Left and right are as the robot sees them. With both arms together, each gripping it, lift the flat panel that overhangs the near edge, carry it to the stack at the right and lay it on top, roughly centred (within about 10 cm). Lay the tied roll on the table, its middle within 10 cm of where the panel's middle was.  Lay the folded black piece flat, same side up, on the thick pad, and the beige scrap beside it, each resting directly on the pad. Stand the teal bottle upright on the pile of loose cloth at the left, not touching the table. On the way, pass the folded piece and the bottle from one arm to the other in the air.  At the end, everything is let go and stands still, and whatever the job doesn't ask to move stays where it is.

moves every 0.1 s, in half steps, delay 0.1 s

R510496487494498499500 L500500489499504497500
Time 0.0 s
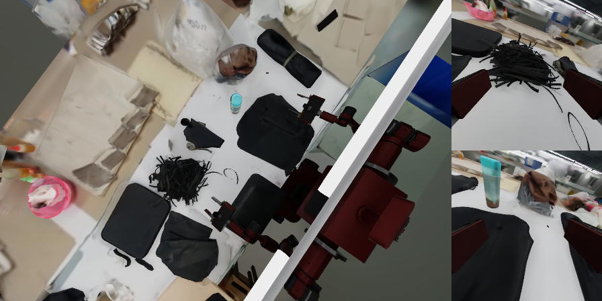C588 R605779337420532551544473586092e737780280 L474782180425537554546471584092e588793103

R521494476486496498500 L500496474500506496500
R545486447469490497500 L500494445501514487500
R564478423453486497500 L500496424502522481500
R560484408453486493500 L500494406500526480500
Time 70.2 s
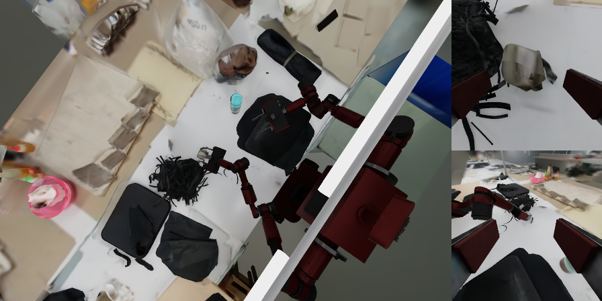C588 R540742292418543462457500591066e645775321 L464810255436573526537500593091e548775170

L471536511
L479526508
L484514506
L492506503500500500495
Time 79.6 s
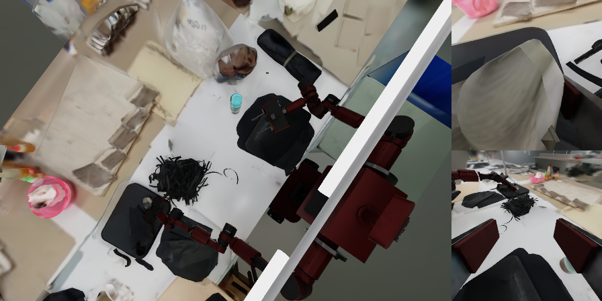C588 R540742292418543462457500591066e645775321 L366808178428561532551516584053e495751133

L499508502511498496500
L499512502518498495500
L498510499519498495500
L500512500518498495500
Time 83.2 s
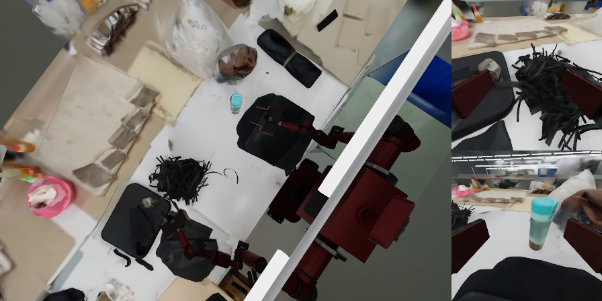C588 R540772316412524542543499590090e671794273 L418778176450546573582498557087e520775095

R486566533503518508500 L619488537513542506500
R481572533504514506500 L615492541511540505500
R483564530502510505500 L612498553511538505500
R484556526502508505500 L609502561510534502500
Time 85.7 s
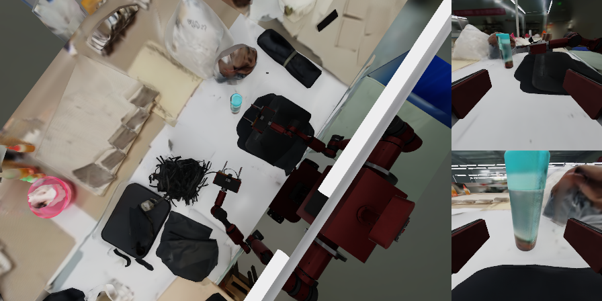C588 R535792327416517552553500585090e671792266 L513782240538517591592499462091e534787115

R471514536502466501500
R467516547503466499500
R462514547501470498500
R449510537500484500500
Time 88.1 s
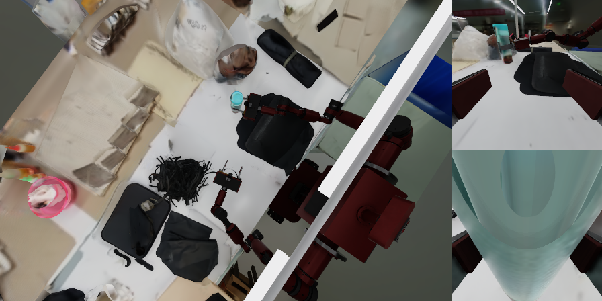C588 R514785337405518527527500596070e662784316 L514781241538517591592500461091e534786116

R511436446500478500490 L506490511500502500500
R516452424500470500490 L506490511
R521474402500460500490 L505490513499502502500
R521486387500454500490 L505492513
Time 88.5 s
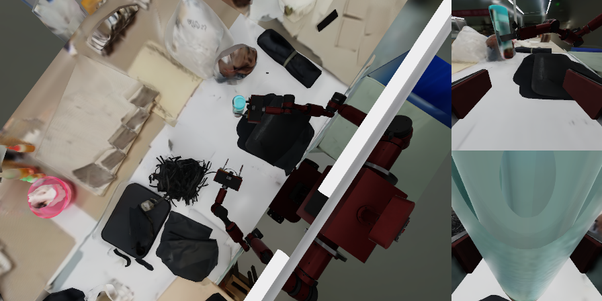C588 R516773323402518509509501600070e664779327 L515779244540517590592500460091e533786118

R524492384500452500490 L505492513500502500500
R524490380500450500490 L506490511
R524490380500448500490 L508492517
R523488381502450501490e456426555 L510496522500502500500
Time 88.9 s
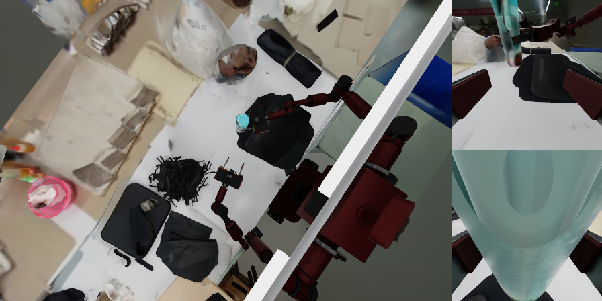C588 R521772296406518472472501596070e664765346 L516777247541518590591500459091e532785121

R519486397499456502490e472500490 L518502538
R521492387494456499490 L523506553
R519492406494464499490e483548449 L529508563
R512492442494478498490e491544455 L530510566
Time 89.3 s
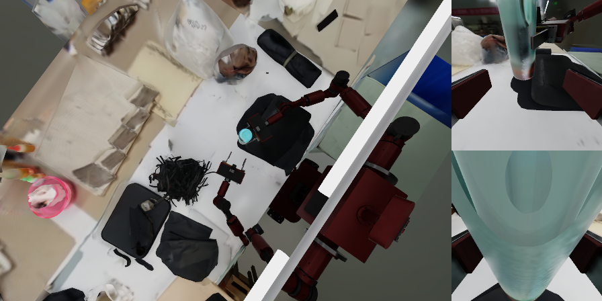C588 R526770276418518446445499583071e658760349 L520778255541518589591500458091e533785128

R503498477498492499490 L530512566
R500500496 L530510566
L527508558
Re505526474 L523506552
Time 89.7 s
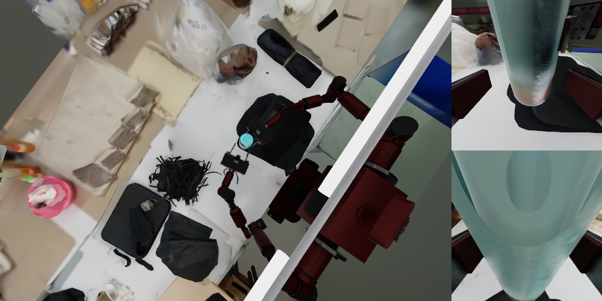C588 R527770272422518441440501580071e657765343 L526781269541518589591499458091e536785138

Re506534466 L515504535
L510502522
L504502511500500500460
Re503514484 L503500503500500500460
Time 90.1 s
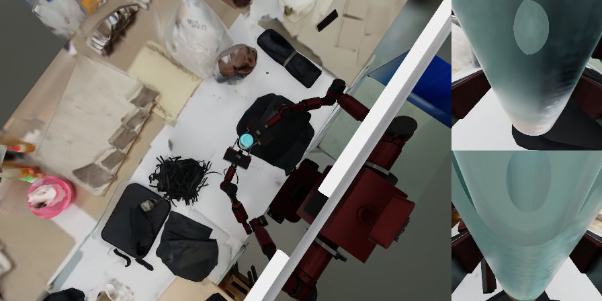C588 R526770271421518441440500580070e658768340 L530782275542518589591499458080e538784143

Re503516484 L502500501500502500460
L500500500500500500460
L498500499502500501460
hold
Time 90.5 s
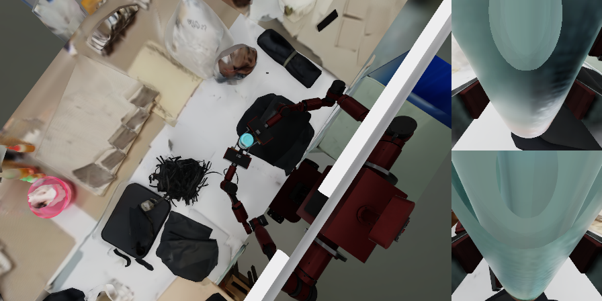C588 R526769272421518441440499580070e658769339 L530782276542517589591499457070e538784144

hold
hold
hold
hold
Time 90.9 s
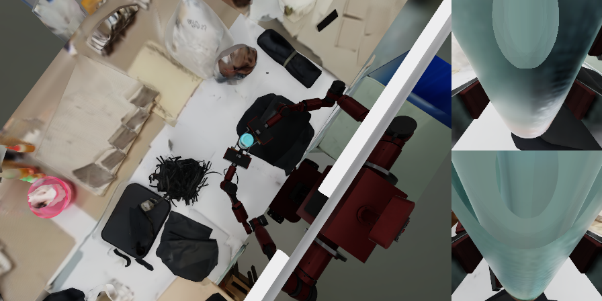C588 R526769272421517441440499580070e658770339 L530781276542517589590499457070e538784144

R500500500500498500522
R500500500500500500522
R500500500502500501515
hold
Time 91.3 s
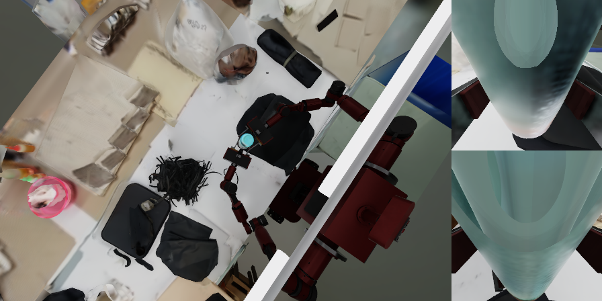C588 R526769272422517440440500580092e658770339 L530782276542517589590501457070e538784144

hold
hold
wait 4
R510498507 L498498495
R519496512 L495496487
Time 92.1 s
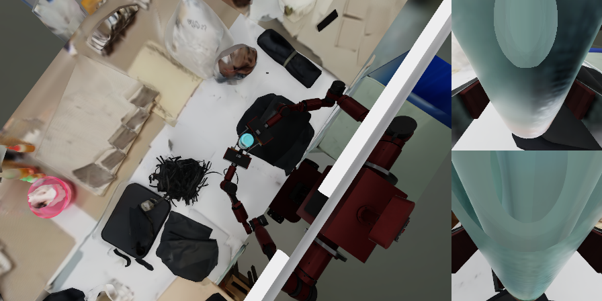C588 R527769272422517440439500580092e659770339 L530782276542517589590500457070e538784143

R539490530 L486494468
R559488545e562510512 L479492454
R561490551e568510510 L463496436497492501490
R555492544 L451498422497486501490
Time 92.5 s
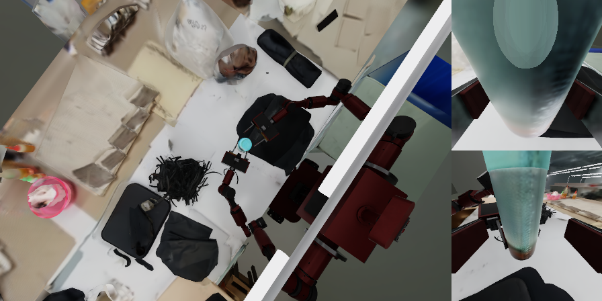C588 R536767278422517440439500579092e667770342 L526780268541517589591500458070e537785137

R539492530 L440502408500482500490
R522496519 L434502401500480500490
R509498508 L429502397500478500490
L426502394500476500490
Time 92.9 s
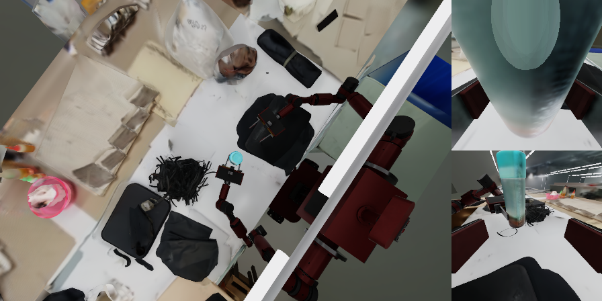C588 R542766284422518440440500580092e675770344 L513780249528518594596500471070e539788121

L430504395500476500490
L434504397500478500490
L434504397498478499490
L435506398498476499490
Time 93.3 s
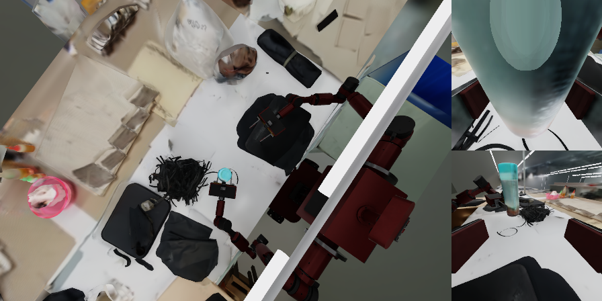C588 R543765284422518440440500580092e675770344 L498780227512517598599500488070e544789104

L437506394499476502490e539496436
L438508388499476502490
L441510389500476500490
L445510391498476499490
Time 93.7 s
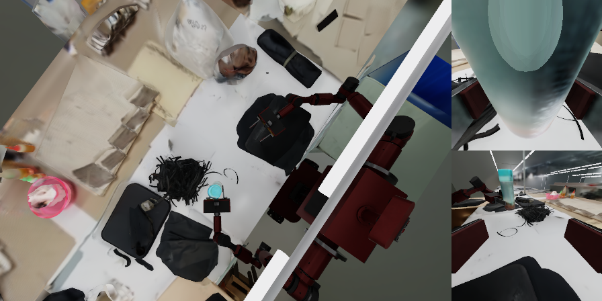C588 R543765284422518440440500580092e675770344 L484781204494518598600500506070e551788090

L448510390498476499490
L448510390500476500490
L450512389500476500490
L453514388500476500490
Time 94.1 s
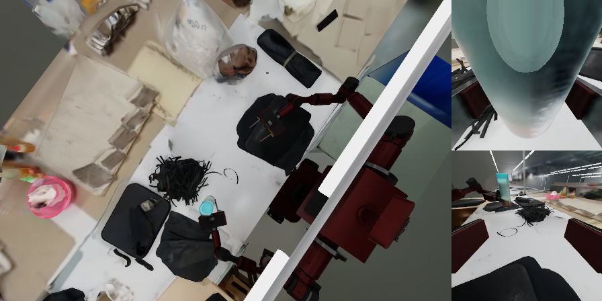C588 R543765284422518440440500580092e675770344 L473783181477518596597500524070e560786079

L454516386500476500490
L453516382501476498490
L455514382501474498490
L456514387500474500490e529498493
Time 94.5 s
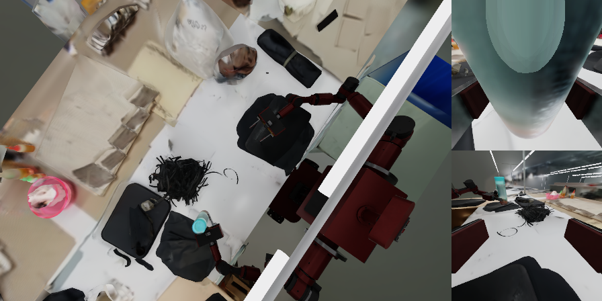C588 R543765284422518440440500580092e675770344 L463786157460517590591499541070e567784073

L456514387500476500490e522498499
L456514387500476500490
L454512384500476500490
L453514382500476500490
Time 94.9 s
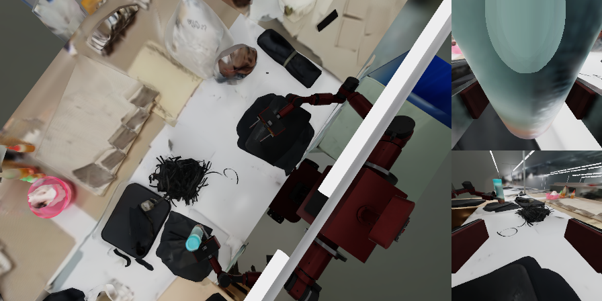C588 R543765284422518440440500580092e675770344 L453789133444517581582499557070e572783072

L454512384500476500490
L456512387500476500490
L458514390500476500490e491502505
L461516394500478500490e486502507
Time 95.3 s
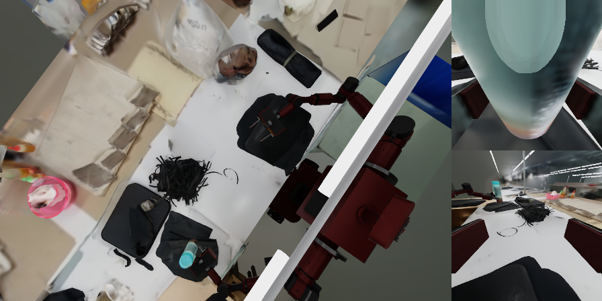C588 R543765284422518440440500580092e675770344 L444792108431518570571499571070e571782070

L469522406500480500490
L477528413500484500490
L488536427500488500490
L494540439500490500490
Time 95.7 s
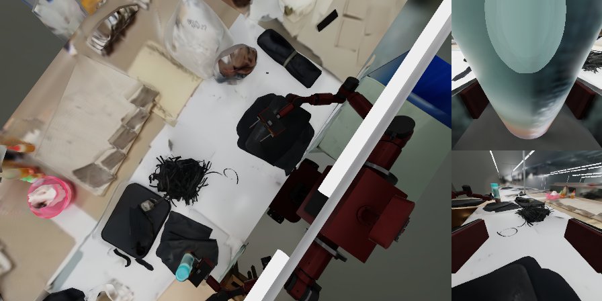C588 R543765284422518440440500580092e675770344 L438799086421518559560499580070e569782071

L497538457500494500490
L498534469500496500490
L500526485
L499522497
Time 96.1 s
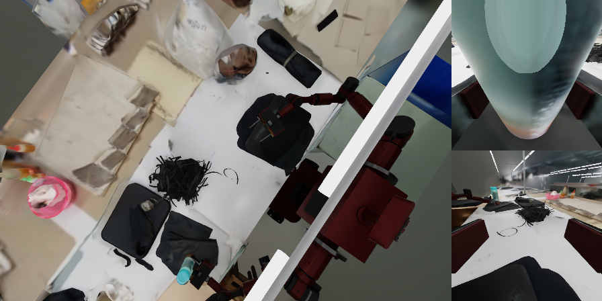C588 R543765284422518440440500580092e675770344 L437806080419518556557499582070e567782071

L499514502
L500510500
L500506500
hold
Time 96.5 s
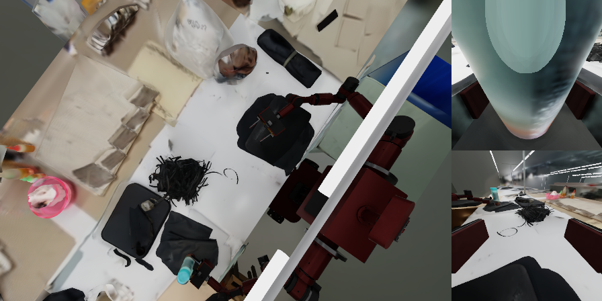C588 R543765284422518440440500580092e675770344 L437808080419517556557499582070e566782072

hold
hold
L500502500500500500522
L500502500500500500522
L500500500500500500514
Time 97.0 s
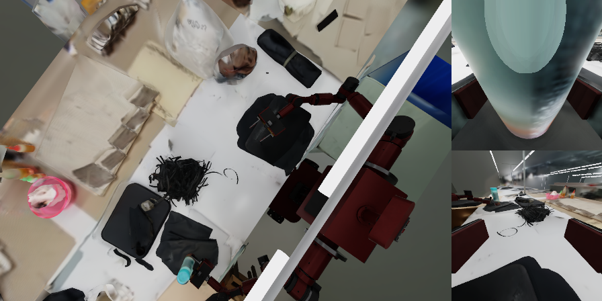C588 R543765284422518440440500580092e675770344 L437808080419517556557499582084e566782072

hold
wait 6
R511500516494506498500 L507498494
R520500530489512495500 L516498489
R539502565479522489500 L534494478
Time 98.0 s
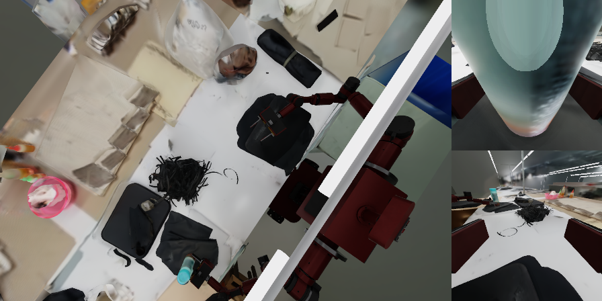C588 R544765286420517442442502581092e679769345 L438808079419518556557499582092e567782072

R557500590471532485500 L547490466
R567502608469538482500 L554488462
R569502611467538481500 L554488462
R571502612468538484500e607476499 L549478467
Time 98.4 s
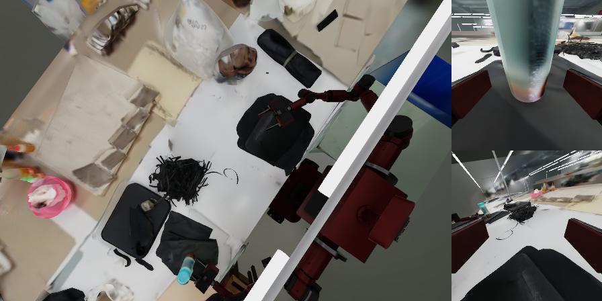C588 R557765308409516461467531589092e701765347 L449806071419518556557499582092e575781069

R572502610469538482500e602470496 L543466471
R570504609467540481500 L532452477
R571504612469540482500 L525442483
R571502612469538482500 L518456488e518494495
